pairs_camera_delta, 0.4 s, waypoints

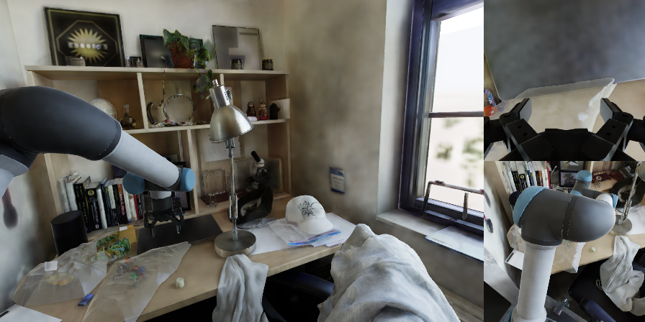R -300 286 930, 6 98 18, 98 -9 18, 85. Camera 518, -6 -98 -19

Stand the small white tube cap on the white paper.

position x=+83 y=+27 z=-130 rotation rx=+1.8 ry=+30.5 rz=+5.8 grip=+1
